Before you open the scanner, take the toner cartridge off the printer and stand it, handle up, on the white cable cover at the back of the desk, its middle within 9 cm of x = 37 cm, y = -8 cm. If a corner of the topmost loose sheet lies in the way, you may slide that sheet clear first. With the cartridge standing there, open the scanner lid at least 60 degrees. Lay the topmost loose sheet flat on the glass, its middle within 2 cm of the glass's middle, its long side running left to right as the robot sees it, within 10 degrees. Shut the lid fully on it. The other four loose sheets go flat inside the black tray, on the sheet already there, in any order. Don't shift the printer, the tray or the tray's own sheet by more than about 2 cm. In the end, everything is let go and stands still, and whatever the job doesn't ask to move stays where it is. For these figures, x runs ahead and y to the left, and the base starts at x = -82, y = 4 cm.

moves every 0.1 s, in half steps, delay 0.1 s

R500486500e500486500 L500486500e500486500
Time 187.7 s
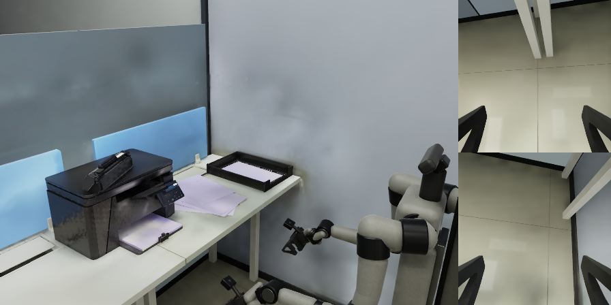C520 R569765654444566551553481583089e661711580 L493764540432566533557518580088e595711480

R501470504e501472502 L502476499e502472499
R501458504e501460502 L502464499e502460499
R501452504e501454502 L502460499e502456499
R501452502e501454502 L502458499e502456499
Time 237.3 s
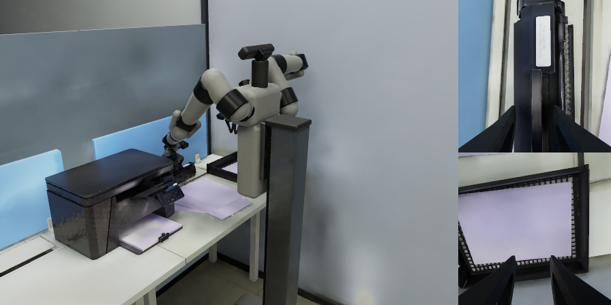C520 R506653738493600494432499574031e576560696 L433694718512584553581522446034e460604624

hold
hold
L501496502
L501496502
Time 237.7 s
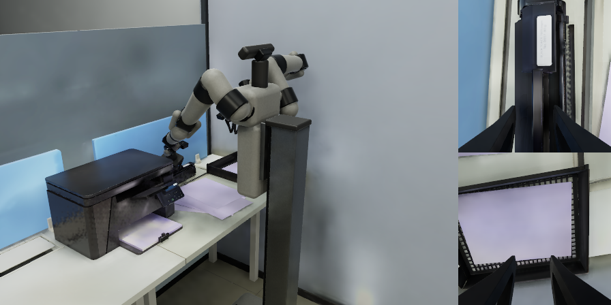C520 R506653738493600494432499574031e576560696 L433694718512584553581522446034e460603624

hold
L502486499
L502476499
L494448499
L489424499
L488404484
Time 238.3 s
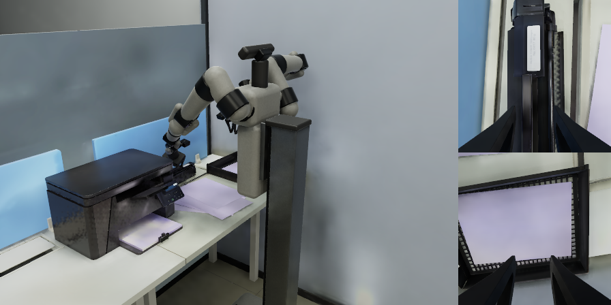C520 R506653738493600494432499574031e576560696 L437690717514584552581520446034e458598622

L485394471501500504500
L478398439496500505500
L471400419496498505500
L471398406496498505500
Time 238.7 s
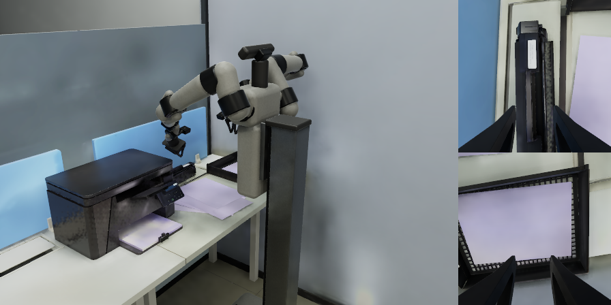C520 R506653738493600494432499574031e576560696 L438671710515584552580520444034e448585610

L472398401
L475396398498500504500
L477396397
L477398397496498505500
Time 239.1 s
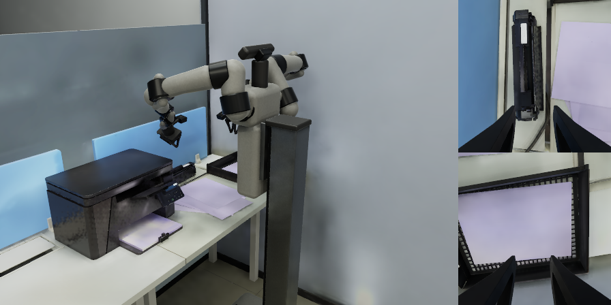C520 R506653738493600494432499574031e576560696 L435652691514585551580521443034e442567590

L485402398
L483418392498498507500
L480432385500498510500
L475456373502496516500
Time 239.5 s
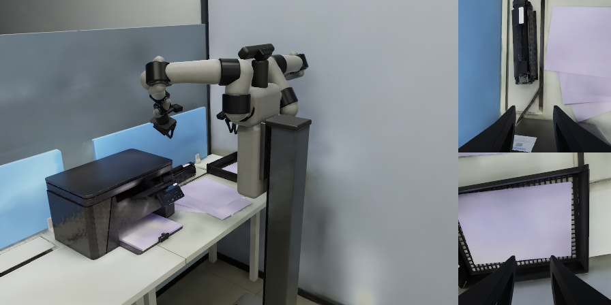C520 R506653738493600494432499574031e576560696 L432635670510586550579523444034e445551571

L471466371506494521500
L470474369508492524500
L469472370509492526500
L468472373509492526500
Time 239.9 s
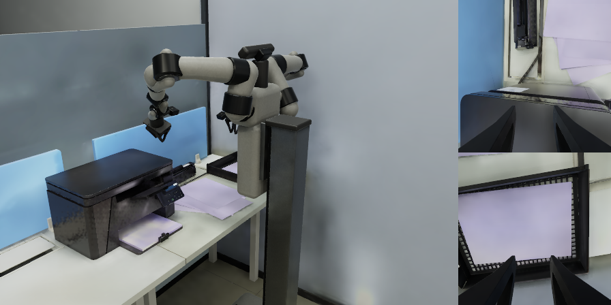C520 R506653738493600494432499574031e576560696 L427631644496585552577535447034e457544548

L468472373509490526500
L470474372509490526500
L471476373509492526500
L462484375507490525500
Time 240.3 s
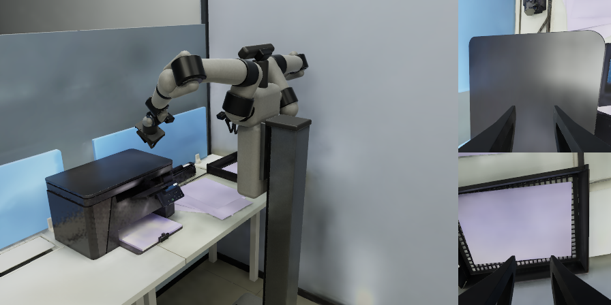C520 R506653738493600494432499574031e576560696 L421628618479581555572551453034e474544529

L459494378505488526500
L451506377500488530500
L445516373498486530500
L443520377496486528500
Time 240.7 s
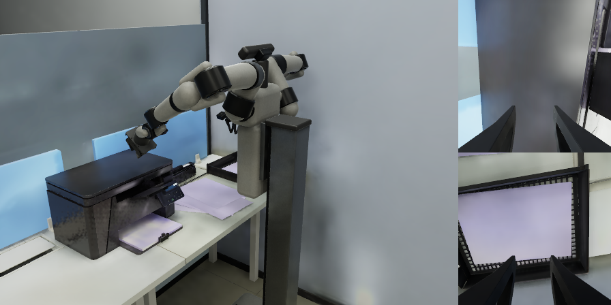C520 R506653738493600494432499574031e576560696 L412629593460574554564564459034e490549518

L446524380496486528500
L451536394495488524500e473484511
L461552406495490516500e446480521
L472568431494494509500
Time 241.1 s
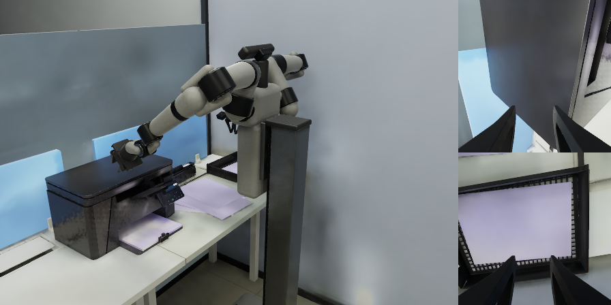C520 R506653738493600494432499574031e576560696 L400632572441565548553576463034e490550518

L489586443496496501500
L494556482
L493534498
L500516503
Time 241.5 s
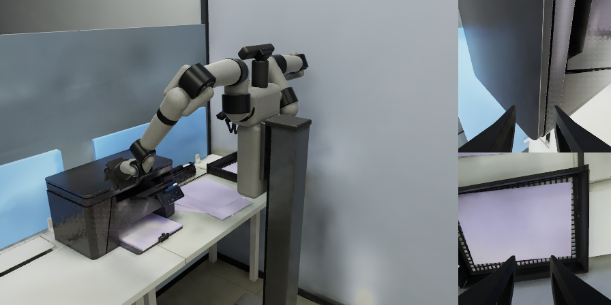C520 R506653738493600494432499574031e576560696 L396645562437564545552577463034e478549523

L500506500
hold
hold
L492500506
L484504512
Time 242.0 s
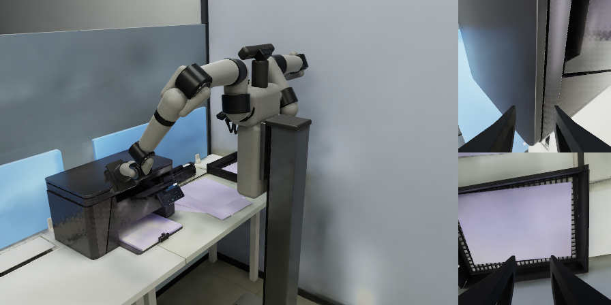C520 R506653738493600494432499574031e576560696 L396647562438564545552577463034e475550524

L481506517
L482506516
L487504510
L489502509
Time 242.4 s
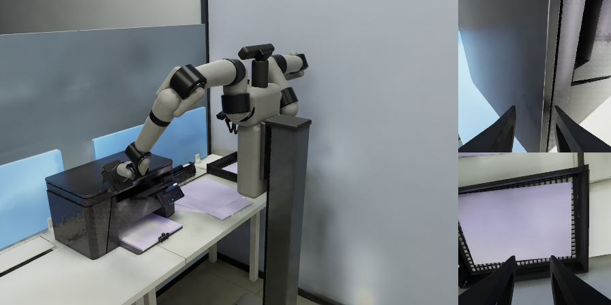C520 R506653738493600494432499574031e576560696 L393648565438564546552577463034e472551526

L489496506
L488494504
L488490504
L488484504
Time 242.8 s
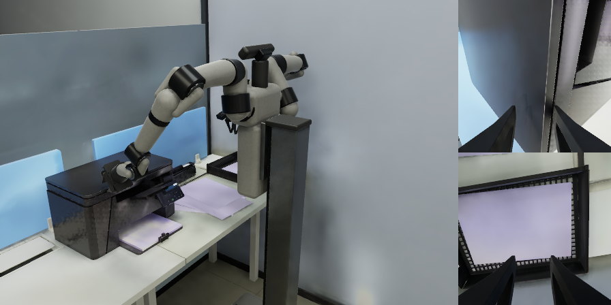C520 R506653737493600494432499574031e576560696 L393648566438564546552577464034e471551526

L488482504
L488480504
L488476507
L488472507
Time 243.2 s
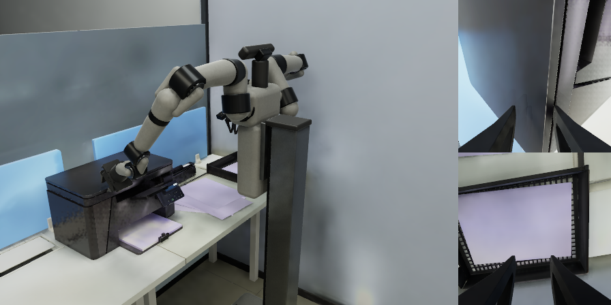C520 R506653737493600494432499574031e576560696 L393648566439565545554576462034e472551526

L485466507
L483464508
L483464508
L483462511
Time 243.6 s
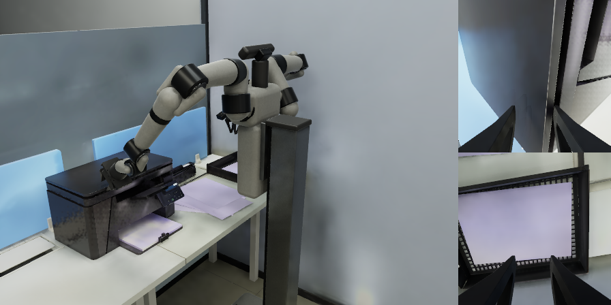C520 R506653737493600494432499574031e576560696 L393646566440567544555575462035e473550525

L483466511502500506500
L482470509502500506500
L483474511502500506500
L483474511502502506500
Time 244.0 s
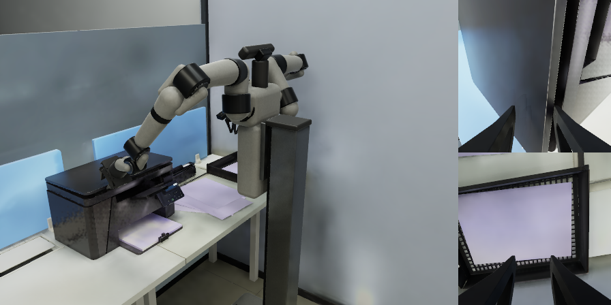C520 R506653737493600494432499574031e576560696 L392645566440567544555574462035e475550524

L484474512502502506500
L483474511502500506500
L483474511502500506500
L483474511503502508500
L483468511503502508500
L484462509503500508500
L483448511504500509500
L482438509503500510500
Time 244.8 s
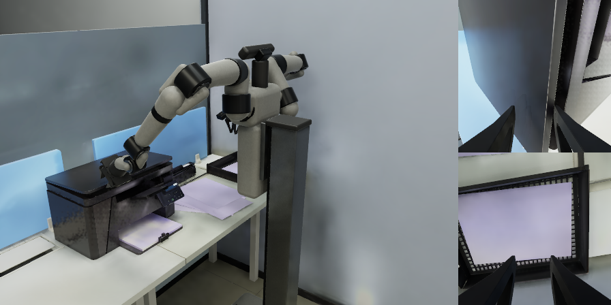C520 R506653737493600494432499574031e576560696 L392643566440566545555575463035e476549524

L477424513504502509500
L472416516504500509500
L466406521503500508500
L464402525500500507500
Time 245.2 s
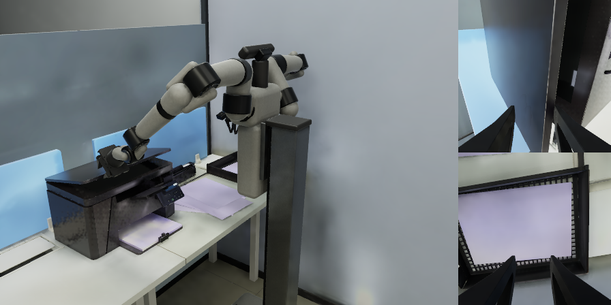C520 R506653737493600494432499574031e576560696 L390633566439565545554576463036e482548521

L458402534501502504505
L458408537501502502505
L453414541499502498500
L448420544498502497500
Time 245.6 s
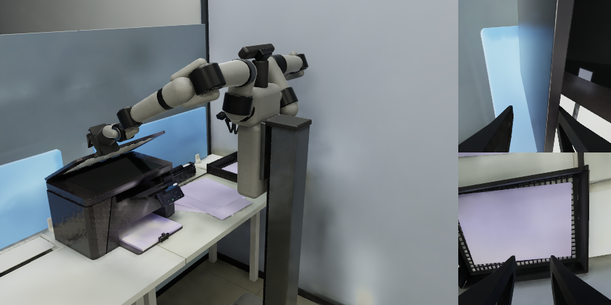C520 R506653737493600494432499574031e576560696 L382616571438564545553577463039e485547520

L444426548498502497500
L445432550496502495500
L443442551496502495500
L440444553496502495500
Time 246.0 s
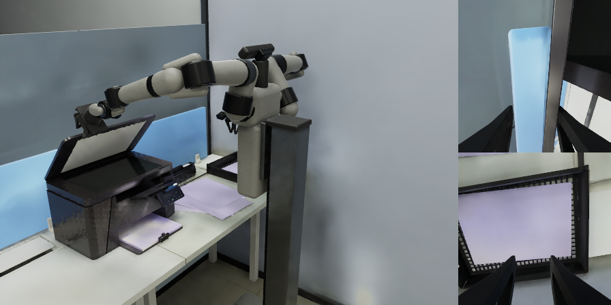C520 R506653737493600494432499574031e576560696 L371601579440567544554575461039e478544524

L437454556496502495500
L435462557495500494500
L432472557495500494500
L431478558497502492500
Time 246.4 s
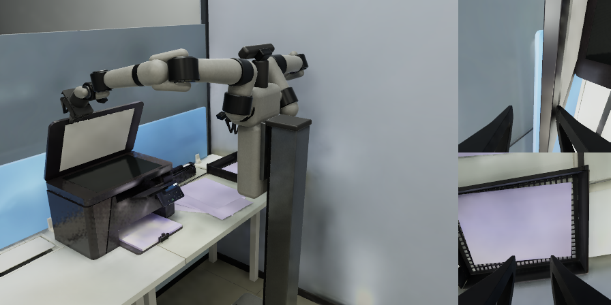C520 R506653737493600494432499574031e576560696 L357591589441569542556573460039e467543533

L431486558497502492500
L435496557497502492500
L455508547495502494500e450520546
L473514533495502494500e464518532
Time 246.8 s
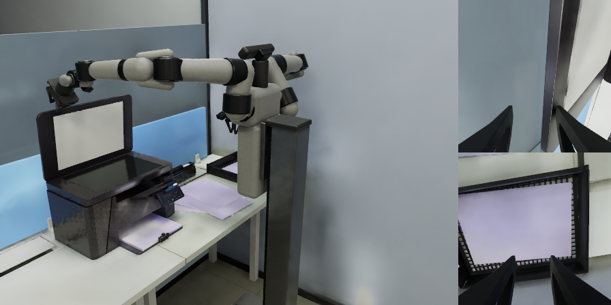C520 R506653737493600494432499574031e576560696 L343585599442570542557571460039e455544545

L490520513496502495500
L497522502496500495500
L502520499
L503514498
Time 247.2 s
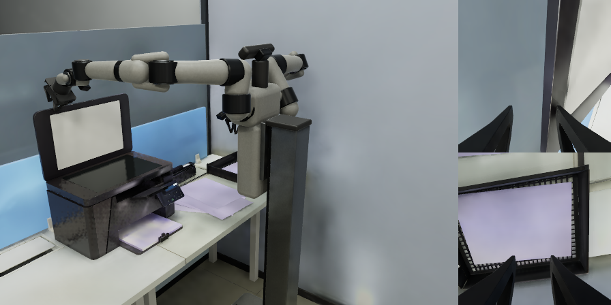C520 R506653737493600494432499574031e576560696 L341585603443571542558571459039e451546548

L503514498
L503512498
L502510499
L502508499
L502504499
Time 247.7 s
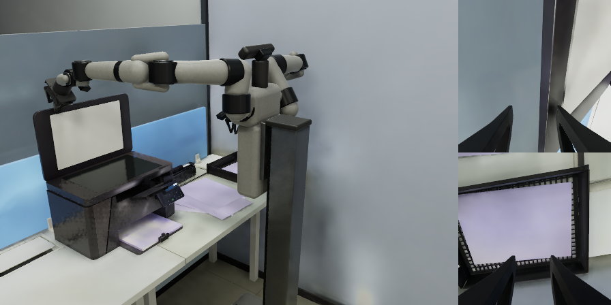C520 R506653737493600494432499574031e576560696 L341586603444572541558570458039e451547548

hold
hold
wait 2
L505492496
L511484491
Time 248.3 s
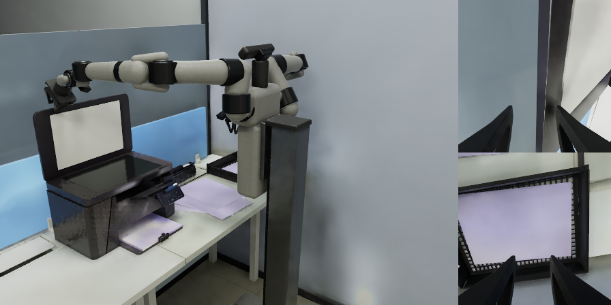C520 R506653737493600494432499574031e576560696 L341587603444572541559569458039e452546548

L526468485
L537448482502500499500
L558446491501500494500
L574458501501498489500
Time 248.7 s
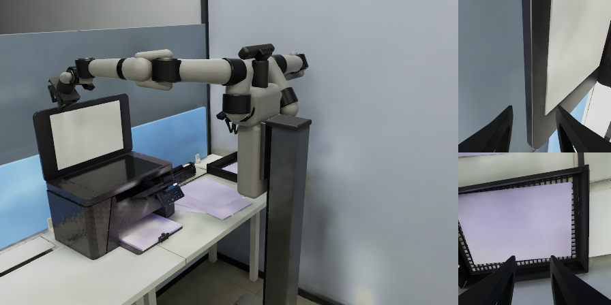C520 R506653737493600494432499574031e576560696 L347584600447574540560567457039e456544544

L597488529499500478500
L607502544499500473500
L614512557500502470500
L612516558499500468500
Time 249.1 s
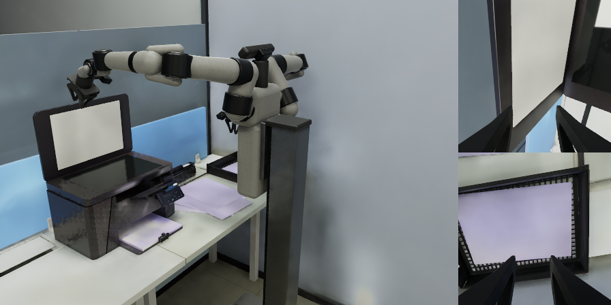C520 R506653737493600494432499574031e576560696 L367584605460583539571555456039e464540539

L613518555497498470496
L615518558499500468500
L616520560499502468495
L615520558499502468500
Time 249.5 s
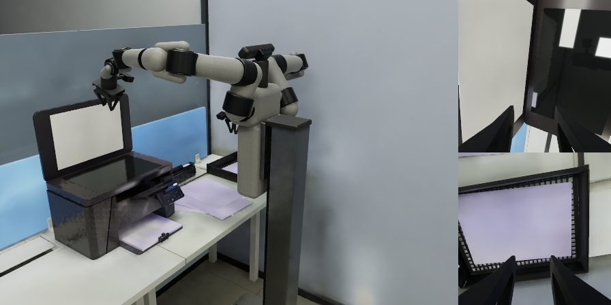C520 R506653737493600494432499574031e576560696 L389590616481591537582536455037e467538538

L615530561497504470500
L612534561497504472500
L606550560494508479500
L599560560496512485500
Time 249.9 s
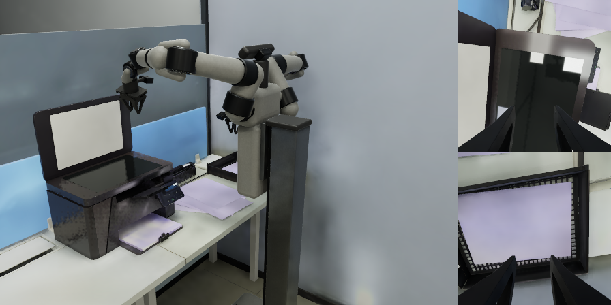C520 R506653737493600494432499574031e576560696 L412598627501594534587516453036e466537540

L591572559498516491500
L587580557498516494500
L588588556497516492500
L591586559497518492500
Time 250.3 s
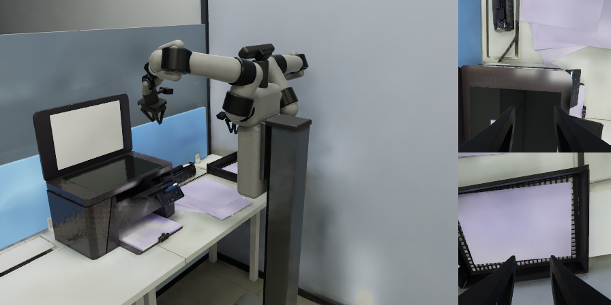C520 R506653737493600494432499574031e576560696 L430612638510594532582510444036e461538546

L589586558498518494500
L591588556497518492500
L593586555497518492500
L594586557497518492500
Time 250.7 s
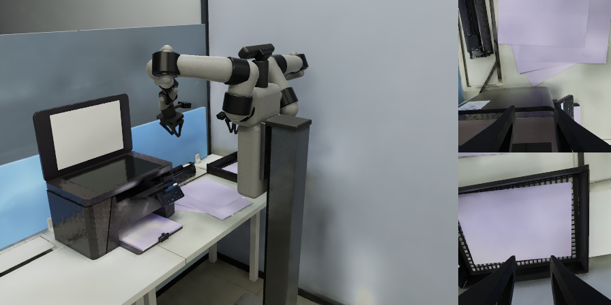C520 R506653737493600494432499574031e576560696 L447629649518594528575505434036e452543558

L594588551498516494500
L592588548498514494500
L584590534496510495500
L585590526498506497500
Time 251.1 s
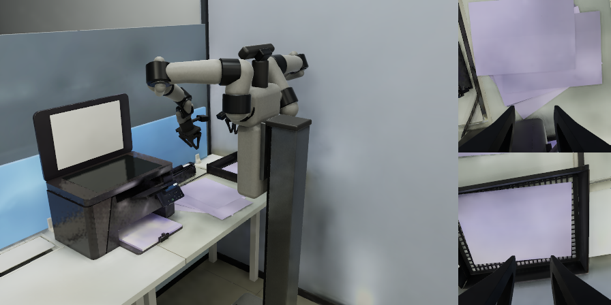C520 R506653737493600494432499574031e576560696 L465647659525594524567501426036e444554574

L587592512
L586590504
L584590501
L584590501
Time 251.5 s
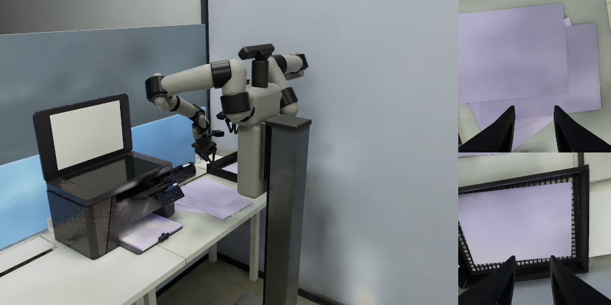C520 R506653737493600494432499574031e576560696 L481665661526594523566500424036e441569586

L577580502
L570570502
L546546505
L531530501
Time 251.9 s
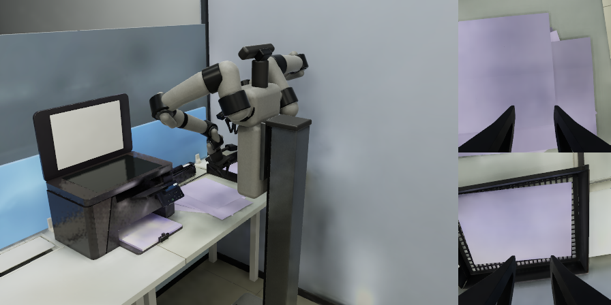C520 R506653737493600494432499574031e576560696 L496680660527594522566499424036e442584595

L510512503
L497506502
L495500504
L495500504
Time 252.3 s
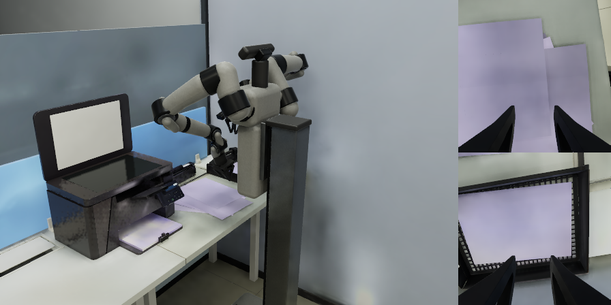C520 R506653737493600494432499574031e576560696 L499683660528593522565498424036e443589597

L492500503
L492500503
L496498501
hold
hold
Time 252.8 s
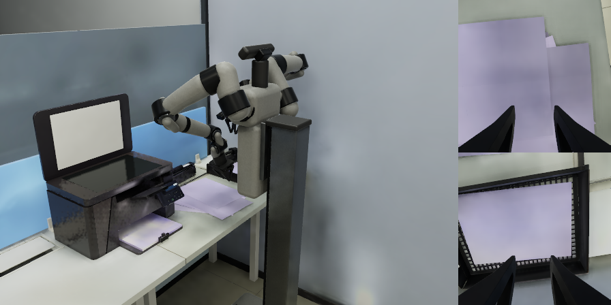C520 R506653737493600494432499574031e576560696 L498683661527594523566499425036e443589597

hold
L504508499496498505500
L510518497490496510500
L526540495481494517500
L538556494474490525500
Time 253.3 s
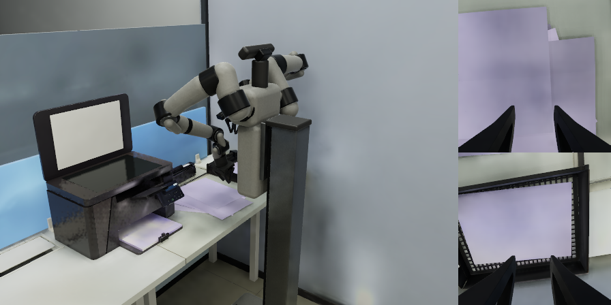C520 R506653737493600494432499574031e576560696 L498687660519596518568500426036e445593600

L545562496475490524500
L550560500478492517500
L533556500486494511500e553570523
L521550501492498503500e538550506
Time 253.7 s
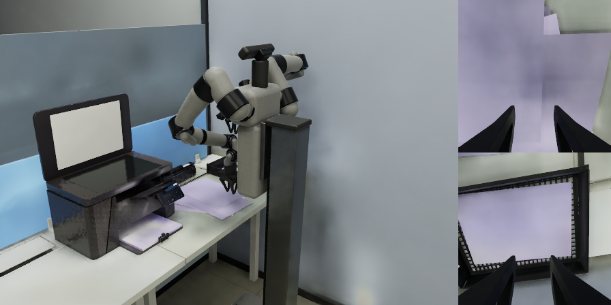C520 R506653737493600494432499574031e576560696 L503700658502600502572501431036e456608610

L512534499
L503522498
L506508501
L507502500
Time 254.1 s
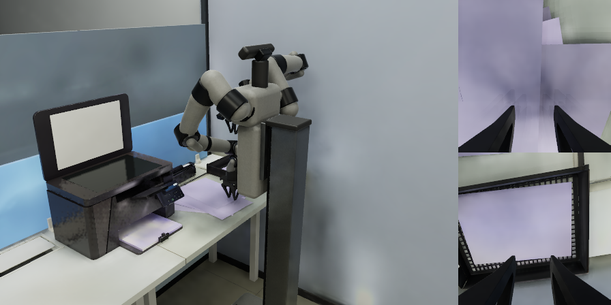C520 R506653737493600494432499574031e576560696 L504707658499600500573500432036e460614611

L507500500
L507498500
L506498501
L506498501
L506498501
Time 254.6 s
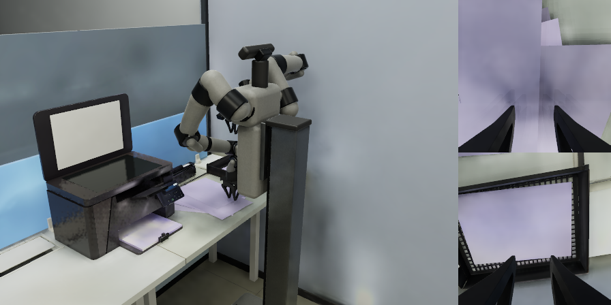C520 R506653737493600494432499574031e576560696 L504707658500600500573500432036e461614611

hold
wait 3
L502506499
L505514496
L504518495
